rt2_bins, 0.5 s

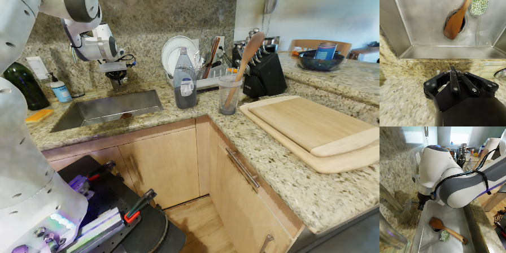R 576 551 225, 19 30 -94, -81 58 3, 1. Camera 53 -431 516, 65 53 -55, 59 -80 -7

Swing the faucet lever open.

0 135 136 123 128 128 128 254
